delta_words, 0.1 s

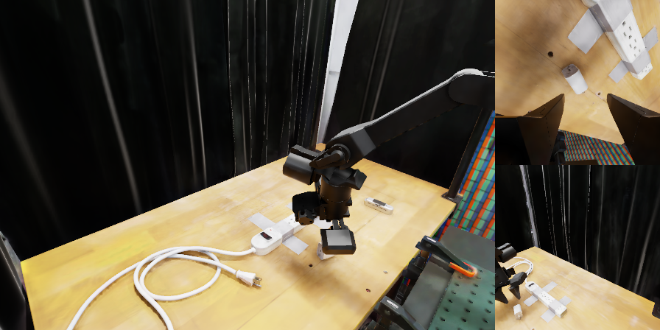R 207 419 511, 17 93 33, 6 -35 94, 53. Camera 513, 1 45 89, 100 -3 0

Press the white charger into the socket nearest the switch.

R left 5 down 8 away 1 tipnear 9 ccw 13 tipright 12
